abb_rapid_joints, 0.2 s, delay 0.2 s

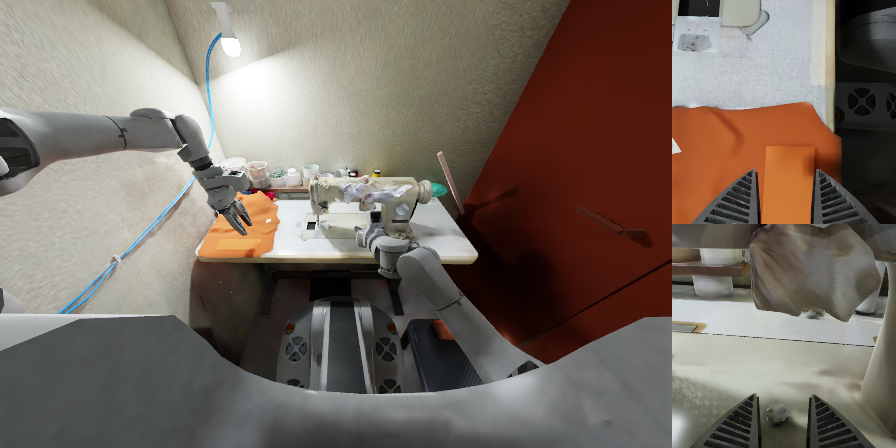R joints -85 -17 -25 -118 33 -44 -36, 367 -88 35, 88 8 -48, 9 -100 0, 39. L joints -10 62 105 -75 -20 11 -77, 300 356 96, 1 -21 -98, -100 -3 0, 45. Base. Camera -233 24 544, 78 0 -63, 0 -100 0
T_ROB_R: MoveAbsJ [-85.1,-17.2,-24.9,-118.4,33.0,-44.3,-35.5], vmax, fine, tool0;
T_ROB_R: g_MoveTo 39.3;
T_ROB_L: MoveAbsJ [-9.8,62.1,104.7,-75.1,-19.5,11.1,-76.9], vmax, fine, tool0;
T_ROB_L: g_MoveTo 44.6;
Set_base [0.0,0.0,0.0];

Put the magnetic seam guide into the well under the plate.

T_ROB_R: MoveAbsJ [-83.9,-17.1,-25.6,-114.2,32.0,-41.3,-34.0], vmax, fine, tool0;
T_ROB_R: g_MoveTo 40.3;
T_ROB_L: g_MoveTo 43.7;
